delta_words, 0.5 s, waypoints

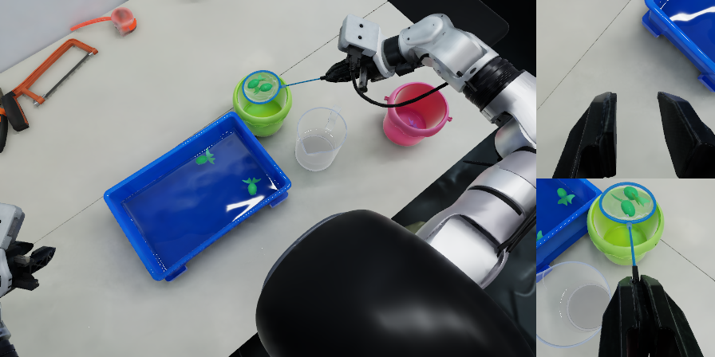R 110 539 366, -73 68 12, 15 -1 99, 4. L -337 537 68, 4 89 45, 98 5 -18, 31. Camera 726, 0 95 31, 100 0 0

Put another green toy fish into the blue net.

R left 16 down 18 away 5 tipaway 3 ccw 4 tipright 11 close 4 L near 1 tipaway 0 open 1
